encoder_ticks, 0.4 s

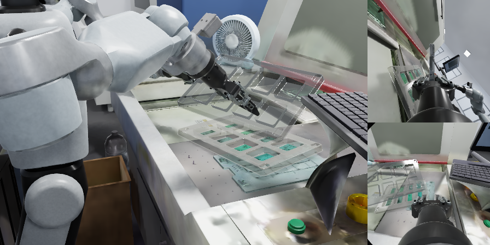R joints -99 -7 83 135 135 -32 55, 472 -252 270, 74 7 -67, 9 -100 0, 39. L joints 122 25 -57 -93 -139 10 54, 533 178 233, 45 -89 -4, -44 -26 86, 20. Camera 67 -944 555, 30 88 -37, 95 -33 -1
918,1970,2988,3584,3583,1689,2673,39,3434,2336,1395,992,465,2166,2658,20

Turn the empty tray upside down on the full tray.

918,1970,2988,3584,3583,1689,2673,40,3375,2280,1402,896,579,1984,2570,0
